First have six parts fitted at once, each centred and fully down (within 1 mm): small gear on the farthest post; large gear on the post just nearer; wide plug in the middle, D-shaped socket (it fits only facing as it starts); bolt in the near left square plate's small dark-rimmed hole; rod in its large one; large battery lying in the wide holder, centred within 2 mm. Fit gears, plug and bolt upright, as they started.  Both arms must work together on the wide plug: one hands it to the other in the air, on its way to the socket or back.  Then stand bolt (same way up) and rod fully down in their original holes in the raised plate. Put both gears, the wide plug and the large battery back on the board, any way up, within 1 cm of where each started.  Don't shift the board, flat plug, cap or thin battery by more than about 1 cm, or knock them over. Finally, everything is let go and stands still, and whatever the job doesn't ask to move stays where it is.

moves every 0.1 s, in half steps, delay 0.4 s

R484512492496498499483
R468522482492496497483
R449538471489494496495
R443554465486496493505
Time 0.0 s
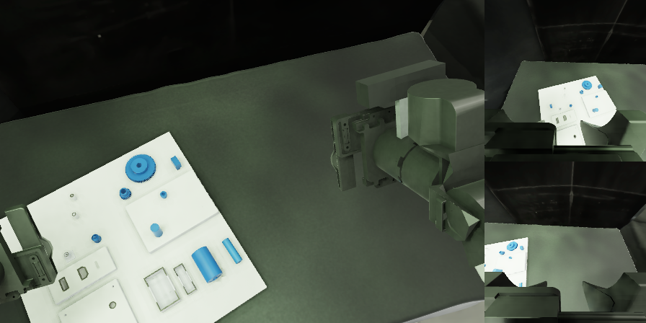C565 R542632315475565572594500533074 L426633278480568571596499527074

R442568460482498491500
R468568471482502491500
R470576472479504488500
R461580467477502487500
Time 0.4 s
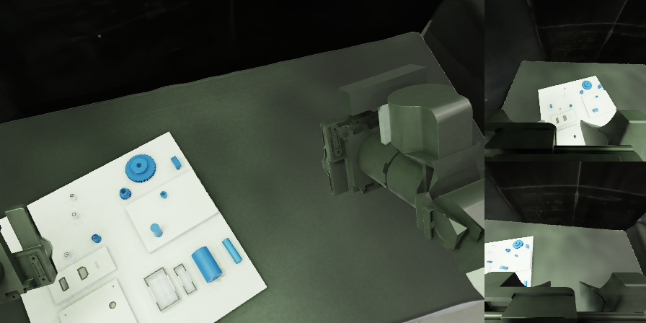C565 R535632312471565570593500538057 L426633278480568571596499527074

R445588457475500487500
R463580466479502488500
R466580464479502486500
R463580461479502486500
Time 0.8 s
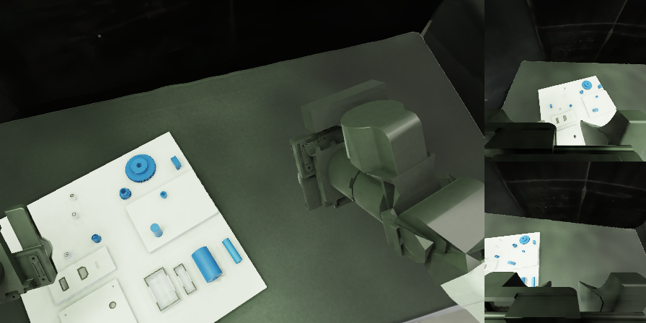C565 R526636308470568567591500541056 L426633278480568571596499527074

R450586455478498486500
R466578464479502486500
R466576464479502486500
R460574462481500487500
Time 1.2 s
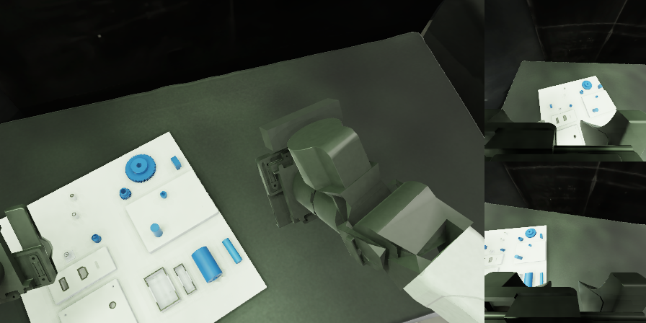C565 R517642303469573561589500545056 L426633278480568571596499527074

R448576456479498486500
R461562467483500488500
R460554471486500491500
R453548472486500491500
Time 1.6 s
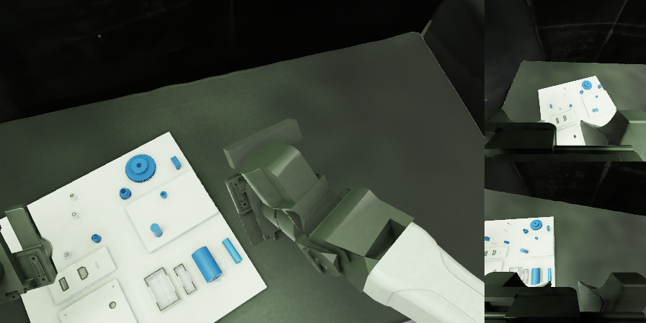C565 R508650298471579554588500548056 L426633278480568571596499527074

R438554465486498491500
R453550471486500491500
R463550472488500492500
R466544477488500492500
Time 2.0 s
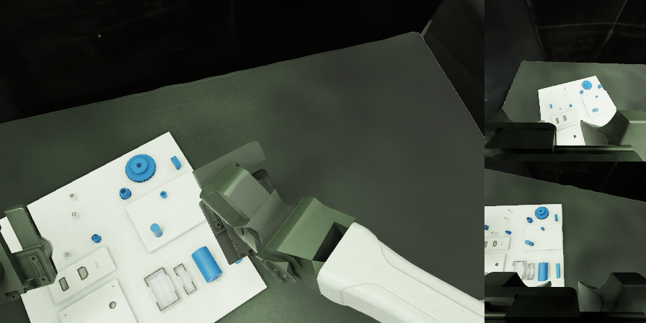C565 R500659292473584547586500551056 L426633278480568571596499527074

R466544475490500492500
R470544477490500492500
R478542477490500492500
R482534485492500493500
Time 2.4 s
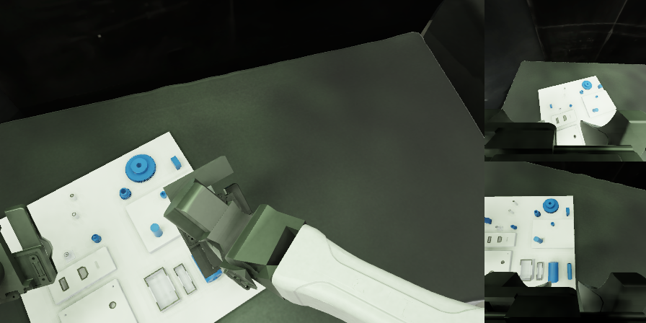C565 R492664288474587541585500553056 L426633278480568571596499527074

R486532486492500493500
R490532486493500495500
R493534485493500495500
R493538485491500495500
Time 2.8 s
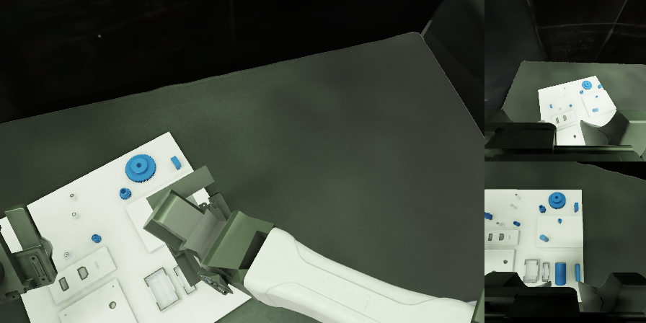C565 R487668285475589538584500555056 L426633278480568571596499527074

R493542483492500493500
R493540485492500493500
R495532485493500495500
R498526489493500495500
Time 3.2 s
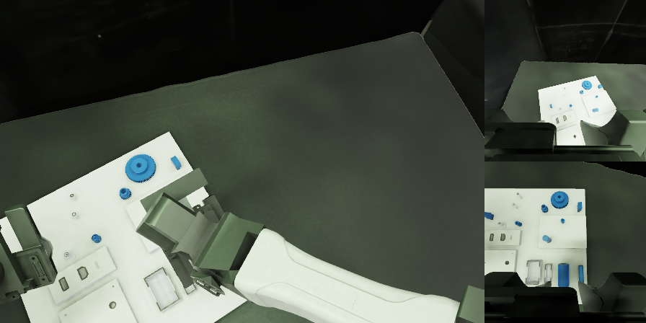C565 R485670284475589538584501555056 L426633278480568571596499527074

R499522491495500496500
R499522491495500496500
R499522491493500495500
R499520491495500496500
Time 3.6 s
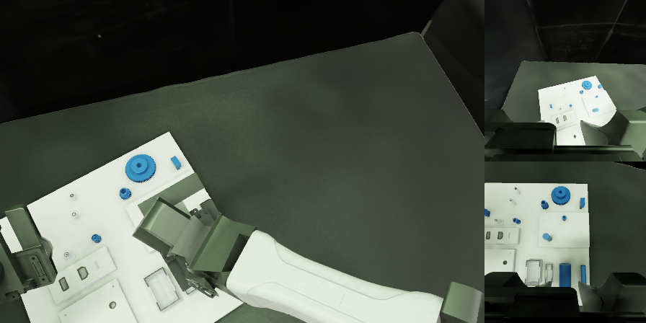C565 R484672284476590537584500555056 L426633278480568571596499527074

R500512494
R499504496
hold
hold
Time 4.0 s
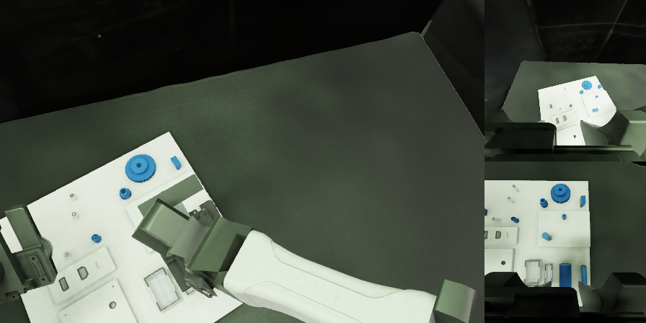C565 R484674283477591536584500555056 L426633278480568571596499527074

hold
R504512501
R503522503
R506526502
R515534499496500494500
R522538497494500492500
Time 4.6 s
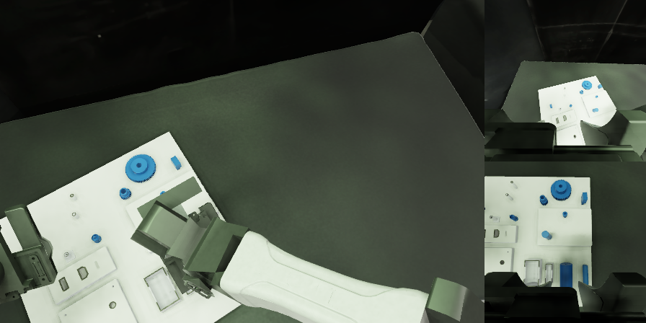C565 R484675283477591535584500555056 L426633278480568571596499527074

R522538497496500492500
R520538497496498492500
R520536499496498492500
R520536499496498492500
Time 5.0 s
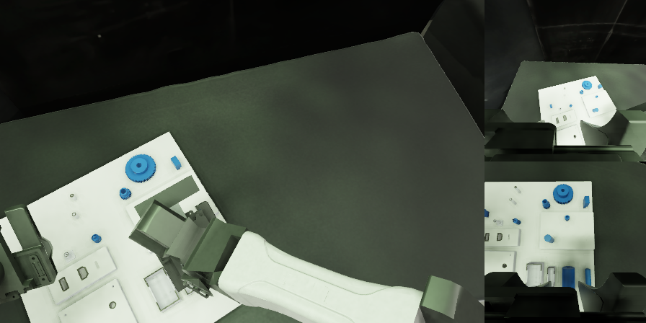C565 R481676284475590536584501555056 L426633278480568571596499527074

R520532499496498492500
R522526497498500493500
R522522499498500493500
R524520498498500493500
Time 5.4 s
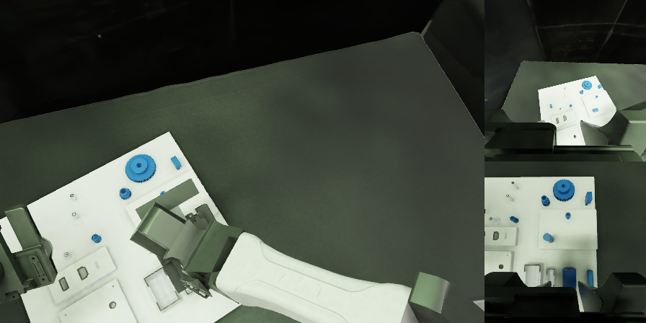C565 R481679283475590535584502555056 L426633278480568571596499527074

R522518499498500493500
R522518499498500493500
R517514500
R512508502
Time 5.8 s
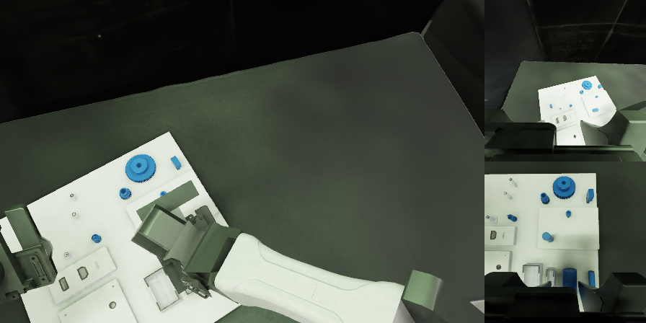C565 R481680283475590535583502555056 L426633278480568571596499527074

R509504503
R505502504
hold
hold
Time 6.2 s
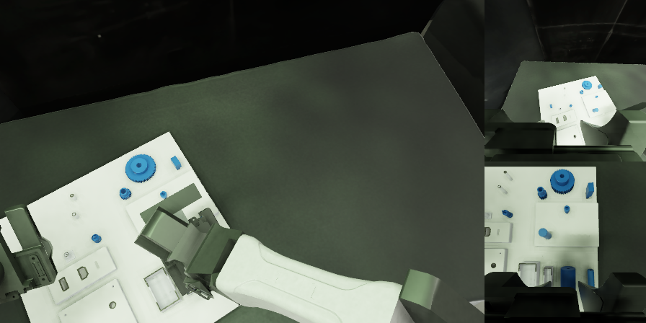C565 R483682283477591534584501555056 L426633278480568571596499527074

hold
hold
R498500499500500500460
R498500499500500500460
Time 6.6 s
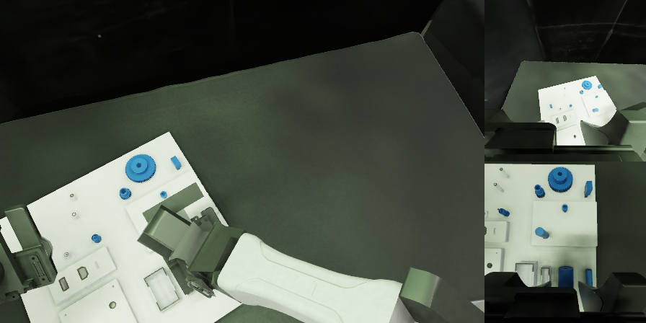C565 R484682283477591534583500555056 L426633278480568571596499527074

R498500499500500500460
R500500500500500500472
R500500500500500500473
R500500500500500500473
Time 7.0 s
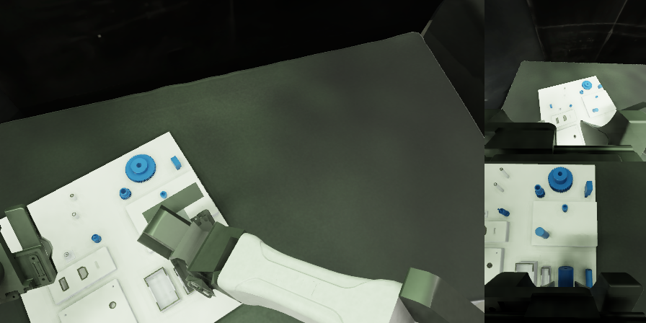C565 R484682283477591534583500555035 L426633278480568571596499527074

R500490500501500503490
R500480500
R499464502504500508490
R497448501507500511490
R497426503509500516490
R495408502512500521490
R477410492506500513490
R462424480497500503490
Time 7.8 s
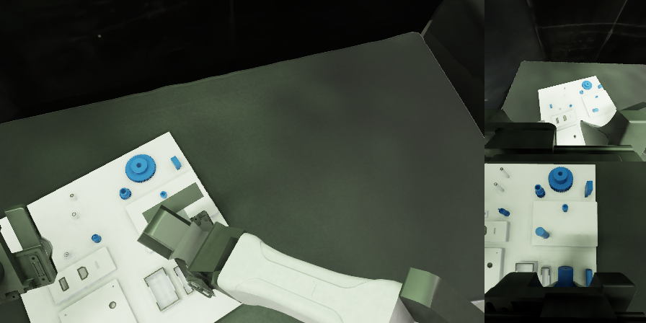C565 R484682283477591534583500555029 L426633278480568571596499527074

R431442473489502496490
R405460468486502497490
R409480463484504497490
R425490467486506497490
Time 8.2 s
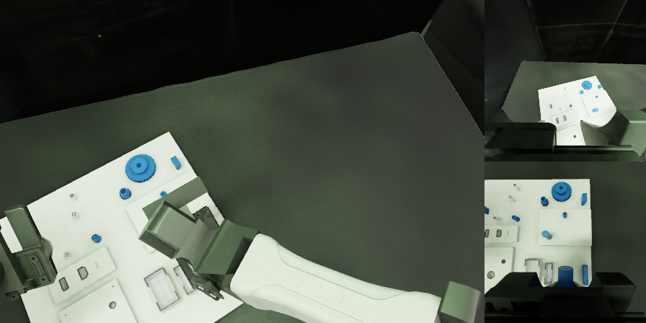C565 R485674282476591535583501555029 L426633278480568571596499527074

R435490473489506500490
R442488477490506503490
R450488478492504504490
R456488480494504504490
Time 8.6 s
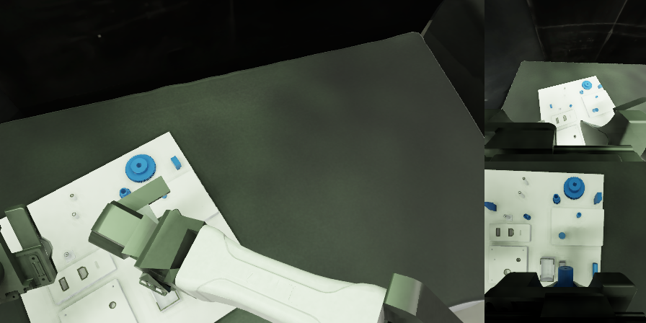C565 R475670278484595527583498556029 L426633278480568571596499527074

R464486483496502505490
R471490487498502506490
R476494489500502506490
R480498491500502506490
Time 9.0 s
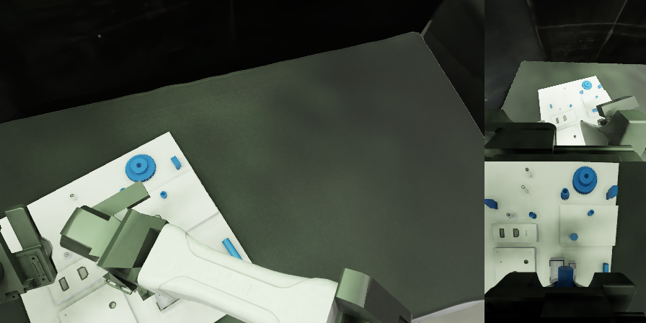C565 R469672275488597522584498554029 L426633278480568571596499527074

R480502491500502506490
R481502489
R485502488
R490502488
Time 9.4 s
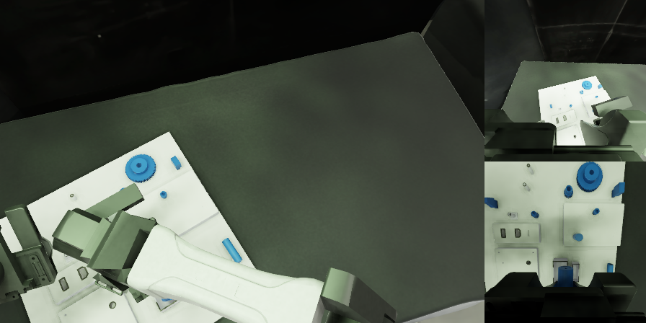C565 R467673274489597521584498554029 L426633278480568571596499527074

R490498488
R490496488
R490496488
R491498490
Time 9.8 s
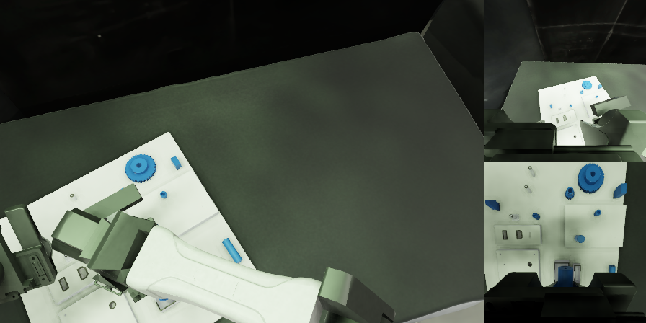C565 R466674275488597521584499554029 L426633278480568571596499527074

R493498495
R494496498
R494498498
R496496499
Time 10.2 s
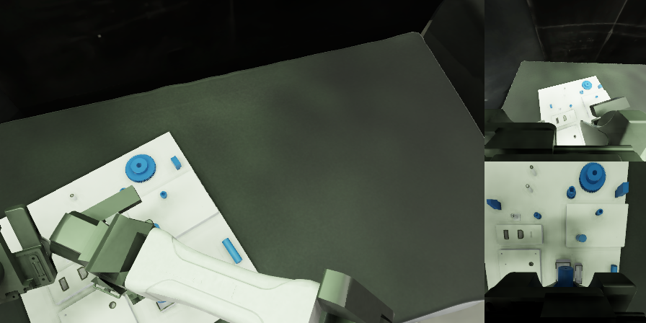C565 R465674274488597521584499554029 L426633278480568571596499528074

R496498499
R496498499
R496498499
R496496499
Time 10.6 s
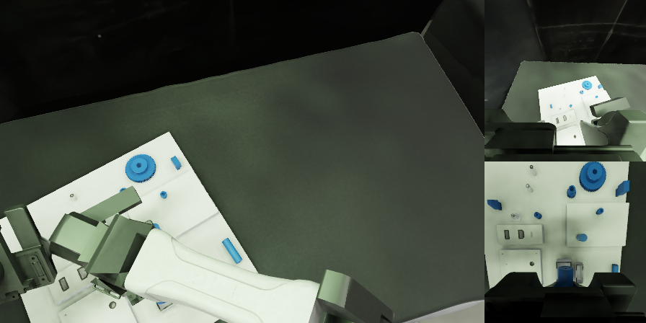C565 R465674273487597520585500553029 L426633278480568571596499528074

R496498499
R496498499
R496498499
R496498499
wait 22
L487500493500498500479
L474498489500496500479
R505500504 L450498478499492502492
R510502514 L434496470499488504508
R510502514 L441494470499490504500
R509502512 L452494474498494506500
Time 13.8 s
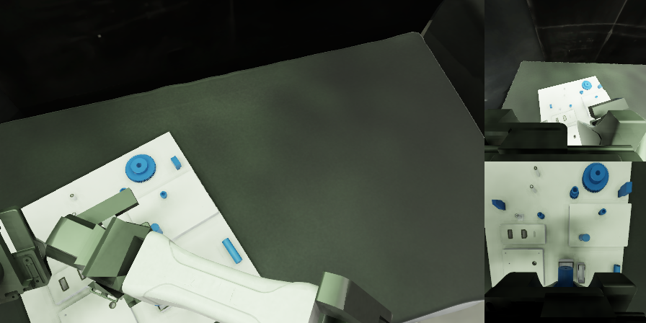C565 R463673271486597520584501555029 L426633278481567571596498528045

R509502512 L459492477498496506500
R508502507 L461492478498496506500
R506502502 L465492479498496506500
R504502499 L470494483498496506500
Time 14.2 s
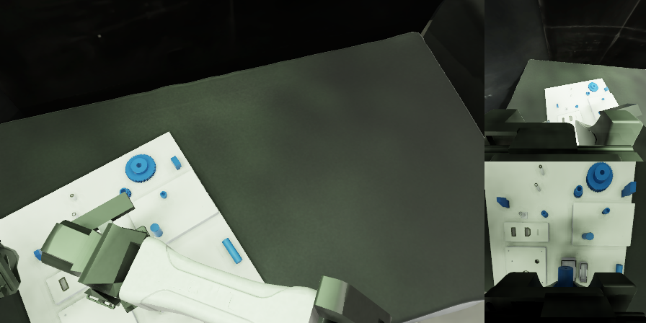C565 R463673271486597520584501555029 L417633275477567570594497534053

R503502497 L476494485498496506500
R503502499 L476494485498496506500
R503502497 L474494484498496506500
R503502497 L472494484496496505500
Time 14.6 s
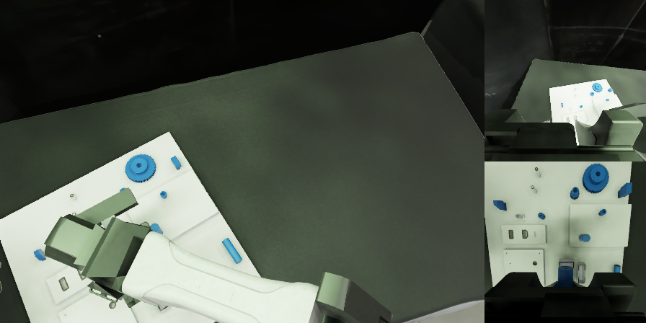C565 R464673273486597521584501554029 L413633273476567570594497535053

R503502499 L475494487496496505500
R503502499 L481496489496496505500
R503502499 L484500490496496505500
R503502499 L486502491496496505500
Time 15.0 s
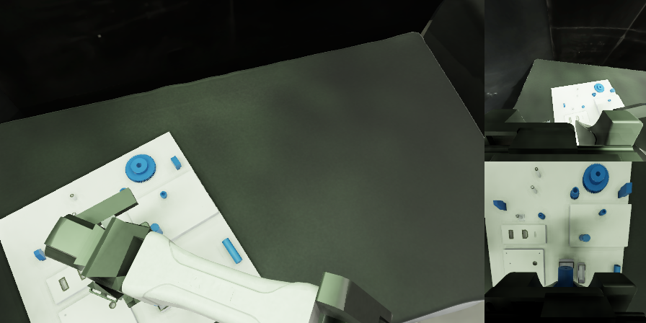C565 R464673273486597521584501554029 L411633271475567570593497536053

R503502499 L486502491497496503500
L486502491495496502500
L486502491494496504500
L487502493496498505500
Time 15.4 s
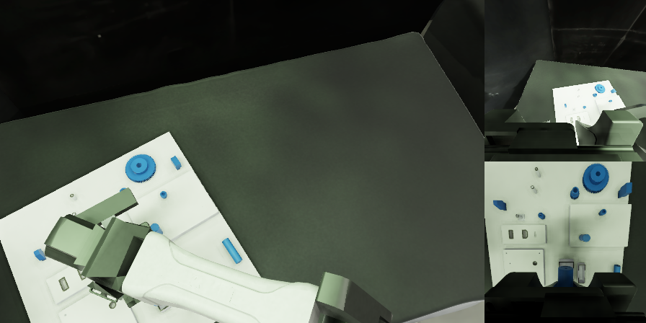C565 R464673273486597521584500554029 L409632271475566570593497536053

L489502496
L491504497
L494504498
L494502498
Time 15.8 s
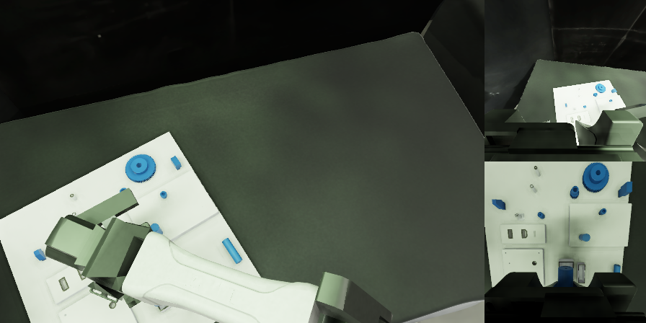C565 R464674273487597520584500554029 L409631270474567570593498537053

L496502499
hold
hold
hold
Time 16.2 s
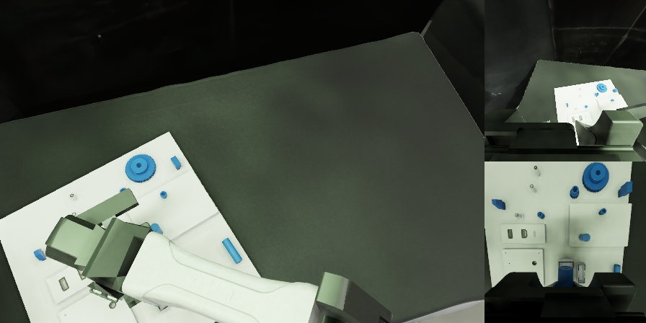C565 R464674273487597520584500554029 L408632270473567569593499537053

hold
R502502501
R501506503501500498490
R501508503
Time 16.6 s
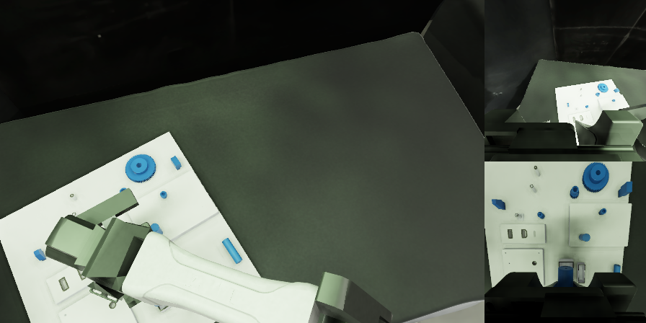C565 R464674272487597520584500554029 L408632270473567569593500537053

R501512504501500498490
R501516503499500496490
R501520503
R499524502498500495490
R501528503498500493490
R501528503498500493490
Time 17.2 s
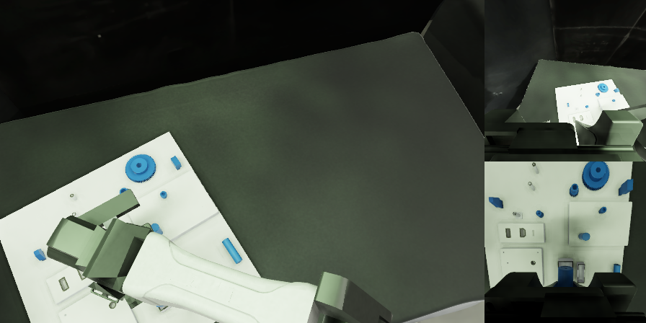C565 R465674272487597520584500554029 L408632270473567569593500537053

R499524502
R499518504
R498516506
R498514506
R499514504
